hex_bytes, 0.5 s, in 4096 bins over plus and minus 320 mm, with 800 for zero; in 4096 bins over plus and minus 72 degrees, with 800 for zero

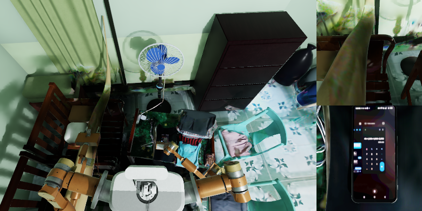R 83 1478 509, 0 84 55, 100 4 -6, 84. L -488 1276 549, 1 33 94, 100 2 -1, 84. Camera 1653, 2 86 51, 100 -2 0

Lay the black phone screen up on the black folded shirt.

done
